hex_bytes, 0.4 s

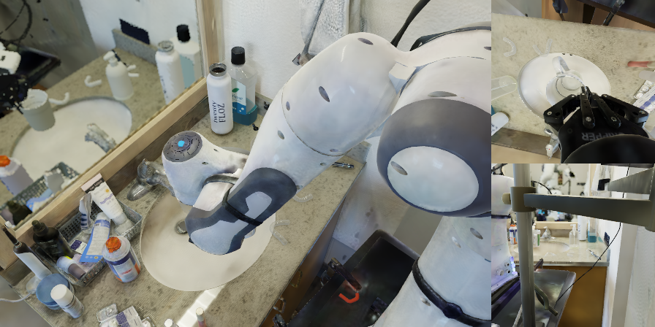R -76 816 455, 9 99 7, -46 10 -88, 6. Camera 942, 0 77 64, 100 0 0

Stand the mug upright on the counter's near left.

9D1A407B47FC7F97C7FFE
